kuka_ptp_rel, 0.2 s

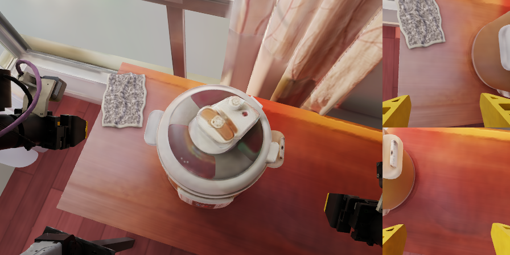R joints -5 78 98 -80 -9 -12, 293 -279 320, 50 11 -86, 18 -98 -2, 73. L joints 16 73 87 -77 18 4, 275 305 290, 49 -17 -85, 7 -97 24, 59. Camera 155 -6 833, 33 11 -94, 31 -95 0

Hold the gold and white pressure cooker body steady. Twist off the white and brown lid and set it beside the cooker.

R: PTP_REL {A1 3.34, A2 -0.30, A3 -0.37, A4 2.32, A5 -2.07, A6 -0.56}
R: GRIP(72.4)
L: PTP_REL {A1 0.50, A2 -2.33, A3 -5.72, A4 4.99, A5 4.99, A6 -5.19}
L: GRIP(58.0)
